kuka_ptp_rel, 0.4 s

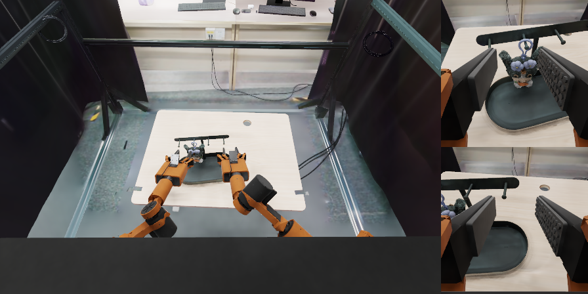R joints 118 -95 -137 -83 -26 63 50, 529 -36 239, 86 6 -50, 7 -100 0, 41. L joints -80 -88 145 -103 56 58 -60, 520 148 233, 86 -11 -49, -12 -99 0, 41. Torso joints 18. Base. Camera 58 -1 932, 58 0 -82, 0 -100 -1

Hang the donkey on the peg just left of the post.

R: PTP_REL {A1 -0.49, A2 0.65, A3 0.25, A4 -2.14, A5 0.38, A6 0.94, A7 -0.87}
R: GRIP(42.4)
L: PTP_REL {A1 1.25, A2 -0.39, A3 -0.78, A4 -1.78, A5 0.01, A6 -0.16, A7 2.10}
L: GRIP(42.0)
